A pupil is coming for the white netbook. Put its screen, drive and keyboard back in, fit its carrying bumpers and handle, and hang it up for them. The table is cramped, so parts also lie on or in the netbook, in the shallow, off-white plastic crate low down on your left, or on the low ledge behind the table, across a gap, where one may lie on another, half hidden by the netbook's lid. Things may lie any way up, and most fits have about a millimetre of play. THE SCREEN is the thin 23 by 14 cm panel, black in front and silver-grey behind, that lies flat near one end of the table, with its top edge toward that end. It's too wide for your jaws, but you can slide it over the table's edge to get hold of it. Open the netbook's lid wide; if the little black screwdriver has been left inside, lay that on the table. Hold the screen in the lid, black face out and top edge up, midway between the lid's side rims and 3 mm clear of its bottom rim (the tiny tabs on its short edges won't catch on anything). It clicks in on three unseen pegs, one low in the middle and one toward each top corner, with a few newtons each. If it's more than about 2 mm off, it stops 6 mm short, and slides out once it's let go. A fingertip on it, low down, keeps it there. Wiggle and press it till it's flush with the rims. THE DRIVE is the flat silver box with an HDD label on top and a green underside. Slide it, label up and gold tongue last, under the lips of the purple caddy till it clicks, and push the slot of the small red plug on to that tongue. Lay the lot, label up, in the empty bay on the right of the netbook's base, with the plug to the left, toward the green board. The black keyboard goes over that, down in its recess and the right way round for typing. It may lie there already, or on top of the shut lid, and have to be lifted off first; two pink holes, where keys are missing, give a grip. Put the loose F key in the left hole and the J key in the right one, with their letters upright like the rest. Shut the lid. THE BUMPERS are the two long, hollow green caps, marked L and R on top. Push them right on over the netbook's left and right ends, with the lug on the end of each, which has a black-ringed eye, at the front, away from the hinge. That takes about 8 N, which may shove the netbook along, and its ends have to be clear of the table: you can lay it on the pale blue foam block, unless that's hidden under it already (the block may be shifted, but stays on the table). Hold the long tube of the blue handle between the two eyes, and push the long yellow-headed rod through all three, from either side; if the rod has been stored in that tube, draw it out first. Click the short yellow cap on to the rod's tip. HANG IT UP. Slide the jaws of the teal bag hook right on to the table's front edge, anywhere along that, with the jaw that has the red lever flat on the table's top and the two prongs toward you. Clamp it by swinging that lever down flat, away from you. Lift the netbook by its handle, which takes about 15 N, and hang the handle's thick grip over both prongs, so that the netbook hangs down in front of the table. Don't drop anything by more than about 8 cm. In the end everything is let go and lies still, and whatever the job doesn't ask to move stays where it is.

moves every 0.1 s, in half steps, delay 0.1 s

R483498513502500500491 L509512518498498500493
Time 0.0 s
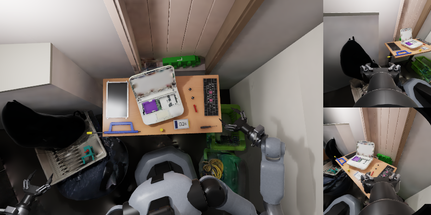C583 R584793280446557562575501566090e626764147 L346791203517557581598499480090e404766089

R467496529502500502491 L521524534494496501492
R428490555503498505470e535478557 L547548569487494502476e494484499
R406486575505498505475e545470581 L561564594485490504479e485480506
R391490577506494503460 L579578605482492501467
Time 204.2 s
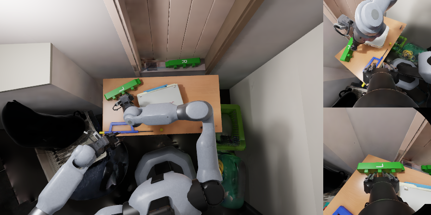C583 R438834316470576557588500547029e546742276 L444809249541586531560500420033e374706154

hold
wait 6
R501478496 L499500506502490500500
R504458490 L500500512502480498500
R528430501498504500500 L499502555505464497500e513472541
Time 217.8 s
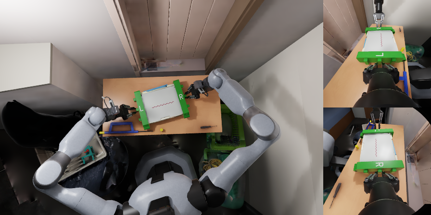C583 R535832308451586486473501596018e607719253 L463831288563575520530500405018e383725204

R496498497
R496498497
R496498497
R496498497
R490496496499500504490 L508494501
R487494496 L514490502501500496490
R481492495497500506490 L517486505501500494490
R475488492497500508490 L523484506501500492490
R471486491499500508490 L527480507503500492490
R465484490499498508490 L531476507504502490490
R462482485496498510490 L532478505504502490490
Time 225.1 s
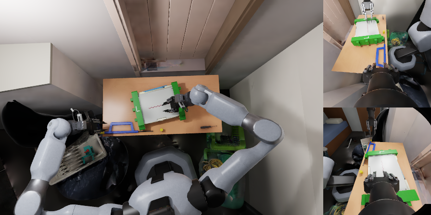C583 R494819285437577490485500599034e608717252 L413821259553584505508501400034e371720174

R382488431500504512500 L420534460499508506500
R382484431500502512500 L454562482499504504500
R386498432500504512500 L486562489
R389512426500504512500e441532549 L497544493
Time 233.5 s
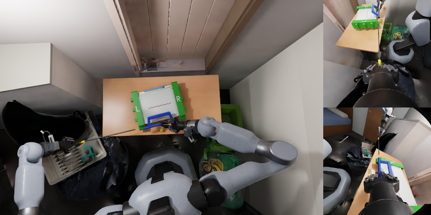C583 R497821265418555515479446581014e633739223 L383825239549586513524501403014e368726147

R510508477556498518490 L506532499
R514510480556498518490 L506526499
R515518484552500515490 L504518499
R516528489550500515490 L504512501
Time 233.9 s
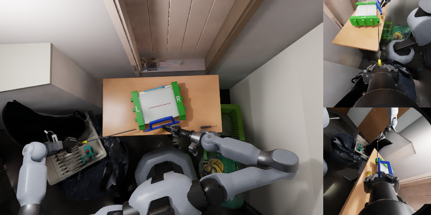C583 R499822263412533534487415550014e635742219 L384830239549586513525501403014e368725150

R509540497527498507490 L502506500
R503550505
R498528514
R496516511
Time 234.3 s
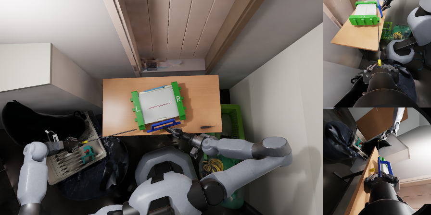C583 R501829262411527537489409540014e630742230 L384830239549586513525500403014e368725150

R496504510
R499496508
R499494508
R497494508
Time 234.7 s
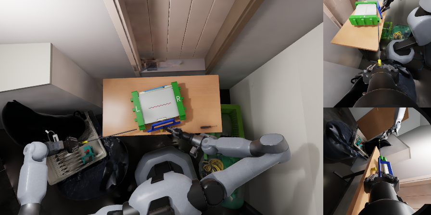C583 R500831263411527537489409540014e628742233 L384830239549586513525500403014e368725150

R497494506
R497494506
R497496504
R499498504
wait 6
R496500497502506498490 L502500502502502498490
R494500497503510494490 L505500505
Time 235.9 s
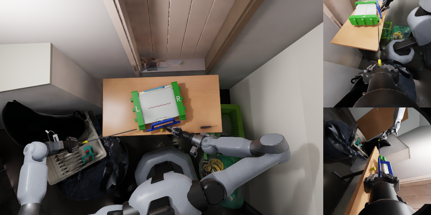C583 R501831265412527539490408539014e628742233 L384831239549586513524501403014e368725151

R492498488 L503500505
R495498491 L502498502
hold
hold
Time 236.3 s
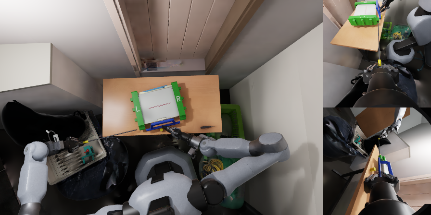C583 R500830263413528541489409539014e628743234 L385831239549586513524501403014e368725151

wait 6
R499500504
R499502508500500502490
R498502510
R498502512
R498500512
R498498514
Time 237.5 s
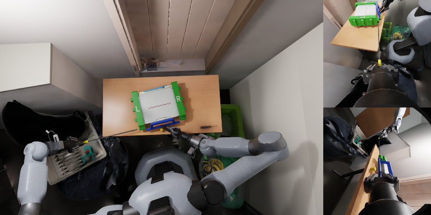C583 R499831265413528541489409539014e627743236 L385831239549586513524501403014e368725151

R498498512
R498498512e492494513
R498498512e491494515
R498498514
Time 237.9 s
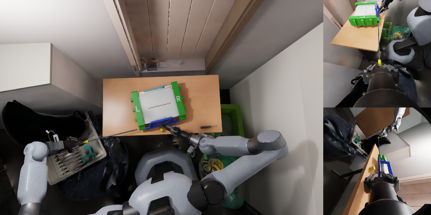C583 R499831266413528541490409539014e626742237 L385831239549586513524501403014e368725151

R500500512
R501500508
R499498506
R499496504
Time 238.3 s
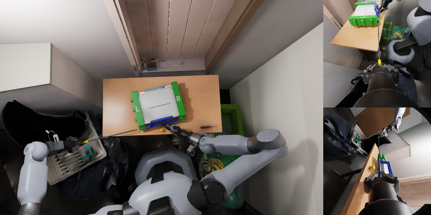C583 R499831267413528541490409539014e625742238 L385831239549586513524501403014e368725151

R499496504
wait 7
L506500503
L510500504498500498490
L510500504
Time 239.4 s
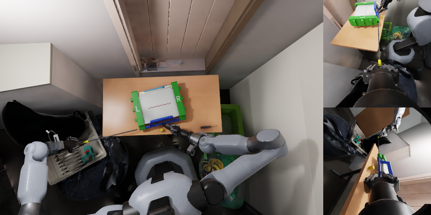C583 R498831268413527541490409539014e625742238 L386830240550585513524501403014e368725151

L508502501
L508504501
L512502502
L510502502
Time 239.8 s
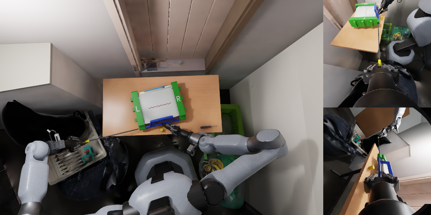C583 R498831268413527541490409539014e625742238 L387830240550585513524500403014e368725152

L510502504
L510502504
L512502502
L510502502
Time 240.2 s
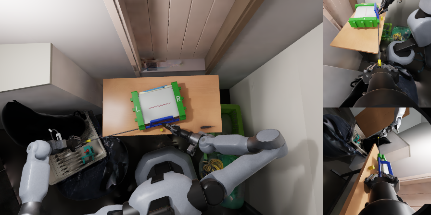C583 R498831268413527541490409539014e625742238 L389831241550585513524500403014e368725152

L510500502
L512500502
L511500504
L510500504
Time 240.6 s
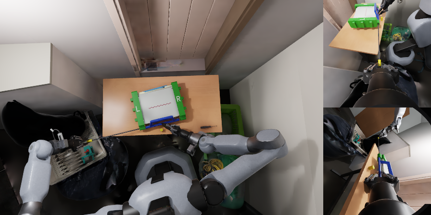C583 R498831268413527541490409539014e625742238 L391831241550585512524500403014e368725152

L510500504
L511500504
L511500504
L510500502
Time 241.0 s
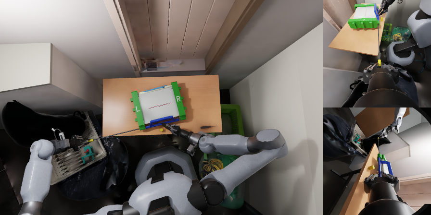C583 R498831268413527541490409539014e625742238 L393831242550585512524500403014e368724152

L510500502
L511500504
L511500504
L510500504
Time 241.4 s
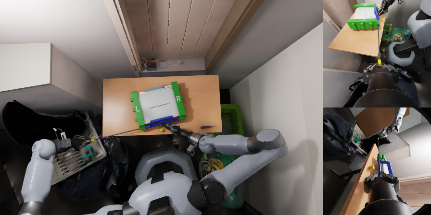C583 R498831268413527541490409539014e625742238 L395831242550585512524500403014e368724153

L510500504
L511500504
L513500504
L510500502
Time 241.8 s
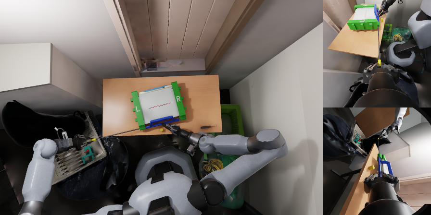C583 R498831268413527541490409539014e625742238 L397830243550585513524500403014e368724153

L510502502
L510502502
L512500502
L510500502
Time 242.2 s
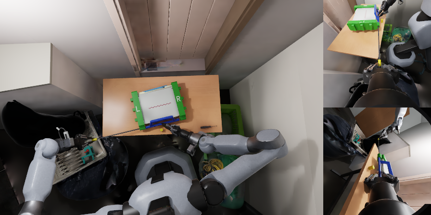C583 R498831268413527541490409539014e625742238 L398831243550585513524500403014e368724153

L506500503
hold
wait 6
L514500502
L526502504
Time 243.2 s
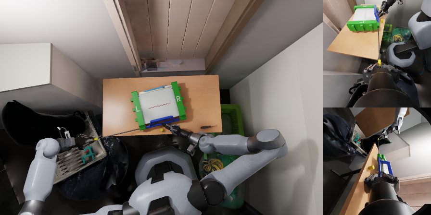C583 R499831268413527541490409539014e625742238 L400831244550586513524500403014e368723154

L549500508
L567500512
L579500514
L579502514
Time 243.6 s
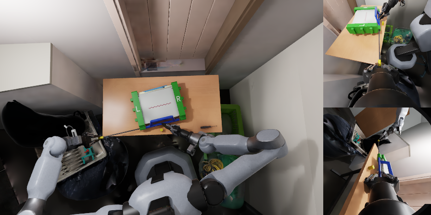C583 R499831268413527541490409539014e625742238 L410830246550586513525501403014e369722157

L579502512
L579500512e503496531
L579500514e504498535
L579500514
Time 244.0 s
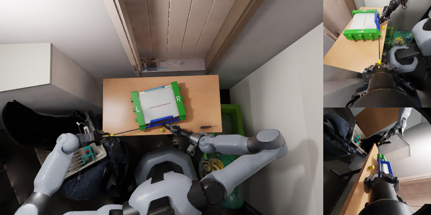C583 R499831268413527541490409539014e625742238 L427831250550586513525500403014e370719165

L579500514
L579500514
L575500513
L569500512
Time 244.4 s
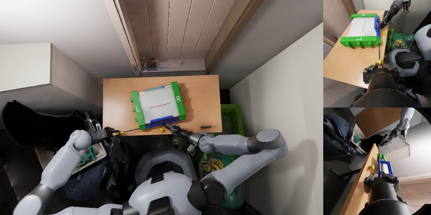C583 R499831268413527541490409539014e625742238 L440830254550586513525500403014e371718173

L547500508
L528500503
L516500501
L516500501
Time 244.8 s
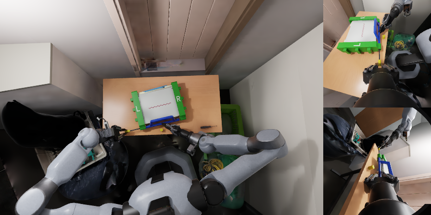C583 R499831268413527541490409539014e625742238 L448830255550586513524500403014e373717179

L518500503
L518500503
L516500503
L516500503
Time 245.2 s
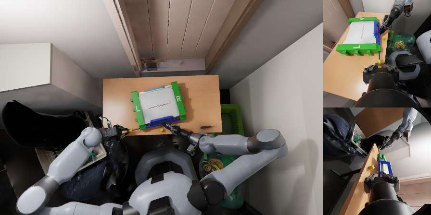C583 R499831268413527541490409539014e625742238 L452830256550586513524500403014e374717182

L510500500
L504500499
hold
hold
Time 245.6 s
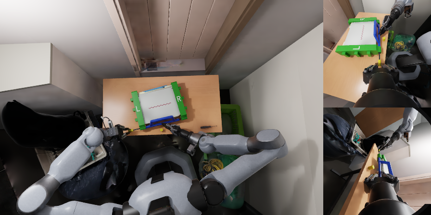C583 R499831268413527541490409539014e625742238 L453830256550586513524500403014e374717183

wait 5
R500502500500500500514
R500500500500500500512
R500500502500500500510
hold
hold
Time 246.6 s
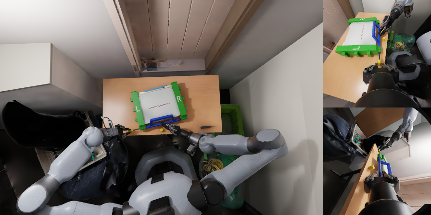C583 R498831268413527541490409539025e626742237 L453830256550586512524500403014e374717183

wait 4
R517492487502498498500
R529480471505496497500
R542470455518488491500
R545460449531480485500
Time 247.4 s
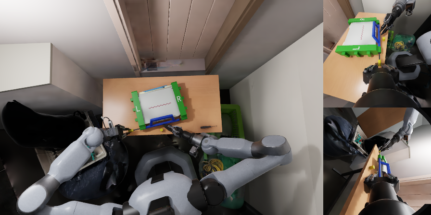C583 R502828264412528539486407534025e631741227 L453830256550586512524500403014e374717183

R527474474540476480500
R502482500546474480500
R491492505549468476500
R493500503547468474500
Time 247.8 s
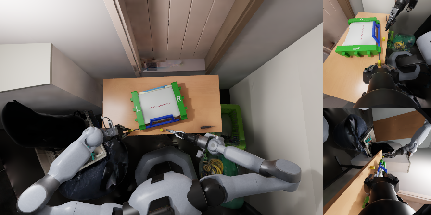C583 R506824258410531530468405502025e639745202 L453830256550586512524500403014e374717183

R491498503547468474507
R491496503549468474507
R490494500549466476507
R488496500547466476500
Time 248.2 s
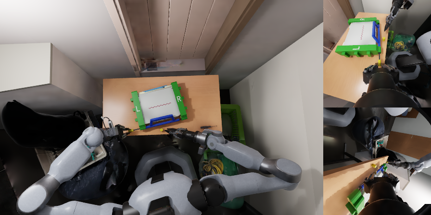C583 R505824259411540520455420461031e639745204 L453830256550586512524500403014e374717183

R490496500547468476500
R488494498547468476500
R488494498547466476500
R488494498549466476500
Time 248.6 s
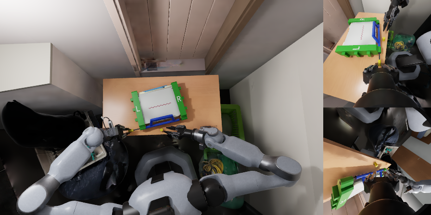C583 R503824259415551515456448426033e638744207 L453830256550586512524500403014e374717183

R490494498549468476500
R489494496547468476500
R484506497540472479500
R480518499534476481500
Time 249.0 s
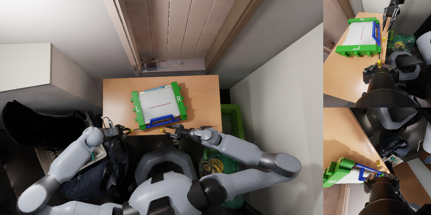C583 R501824259423562516472489405033e636743214 L453830256550586512524500403014e374717183

R482526497520484489500
R485528495509490495500
R494522497503496496500
R500510498
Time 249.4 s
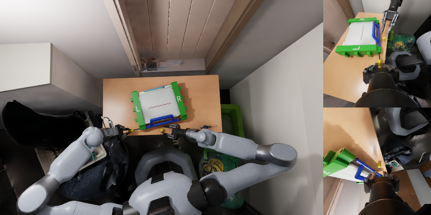C583 R498828259425564516479500402033e633740223 L453830256550586512524500403014e374717183

R500502498
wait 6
R500512500
R500526500
R500538502
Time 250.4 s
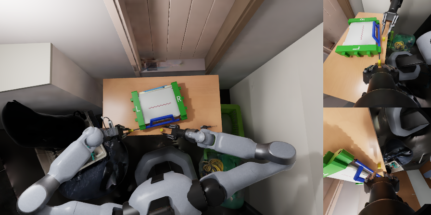C583 R498830259425564516479500402033e632739226 L453830256550586512524500403014e374717183

R500542502
R500530502
R500518502
R499506504
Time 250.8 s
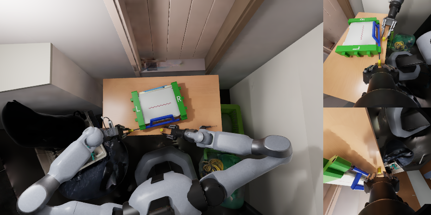C583 R497837259425565516479500402033e629739232 L453830256550586512524500403014e374717183

hold
R502500502502500500467
R500500502502500500467
R500500502500500500477
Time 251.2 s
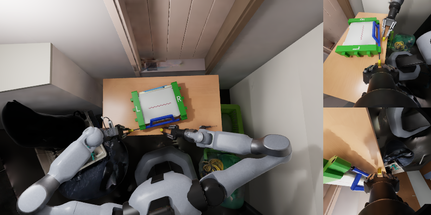C583 R497837259425565516480500402021e629739232 L453830256550586512524500403014e374717183

R500498502500500500482
R500498500500500500482
R500500500500500500482
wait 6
R507480495496504499490
R514458490494506501490
